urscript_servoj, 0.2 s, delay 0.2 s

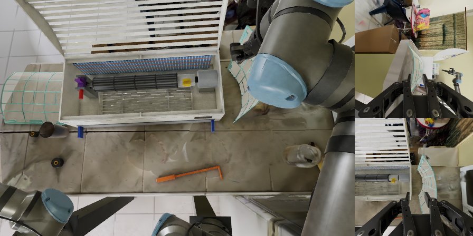R joints 66 -88 88 -99 -85 -26, 565 -389 351, 20 0 -98, 4 -100 0, 45. L joints -31 -147 -57 -130 46 71, 582 639 74, 28 -91 -31, 9 -30 95, 36. Camera 295 -217 852, 21 4 -98, 0 -100 -5
servoj([1.1435, -1.5366, 1.5413, -1.7279, -1.4804, -0.4615]) # right
rq_move(124) # right
servoj([-0.5491, -2.5683, -0.9904, -2.2638, 0.8021, 1.2305]) # left
rq_move(150) # left

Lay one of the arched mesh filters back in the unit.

servoj([1.0018, -1.5278, 1.5566, -1.7814, -1.4321, -0.5982]) # right
rq_move(123) # right
